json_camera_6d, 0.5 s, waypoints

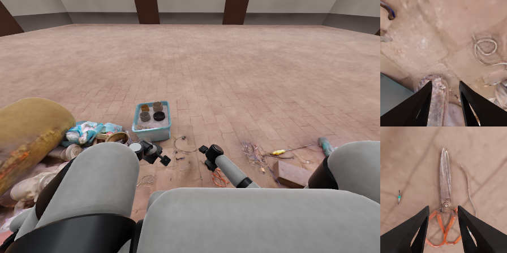R 132 244 747, -7 64 77, 74 -49 47, 43. L -212 191 719, -11 59 80, -50 66 -56, 41. Base. Camera 751, 0 -70 -71
{"right": {"position": [0.132, 0.244, 0.747], "rotation": [-0.673, -0.598, 0.437, 0.737, -0.486, 0.469], "gripper": 0.043}, "left": {"position": [-0.212, 0.191, 0.719], "rotation": [0.860, 0.460, -0.220, -0.497, 0.660, -0.564], "gripper": 0.041}, "base": [0.000, 0.000, 0.000]}

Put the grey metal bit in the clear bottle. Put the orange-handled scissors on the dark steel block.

{"right": {"position": [0.131, 0.245, 0.747], "rotation": [-0.671, -0.597, 0.439, 0.738, -0.485, 0.469], "gripper": 0.044}, "left": {"position": [-0.100, 0.154, 0.834], "rotation": [0.438, 0.809, -0.391, -0.888, 0.322, -0.328], "gripper": 0.032}, "base": [0.000, 0.000, -0.002]}
